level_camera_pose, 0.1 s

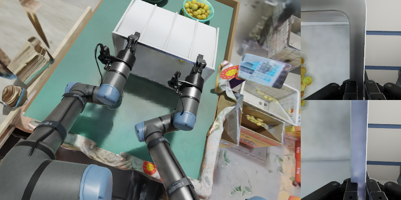R 306 537 412, 31 2 95, -3 -100 3, 8. L 33 545 498, 31 1 95, -2 -100 2, 8. Camera 858, 15 92 35, 99 -16 0
R576634353531502595497400503008 L508636375531501595498400502008

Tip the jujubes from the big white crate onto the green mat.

R576635351531497595496400498000 L507637373531496595495400497000
